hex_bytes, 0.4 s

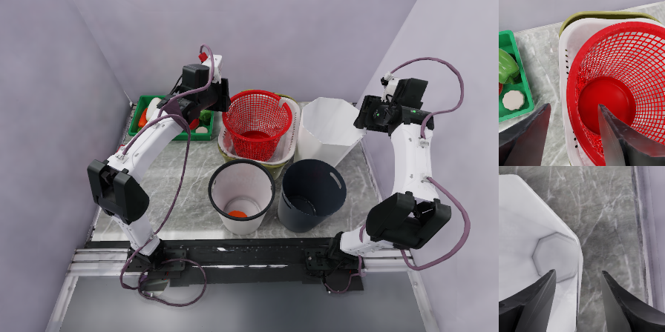R 400 578 522, 3 65 76, 99 7 -10, 50. L -84 558 598, 34 45 83, 94 -14 -31, 53. Camera 864, 2 86 51, 100 -2 0

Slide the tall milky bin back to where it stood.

7F2807840800800800725800800800800800800662
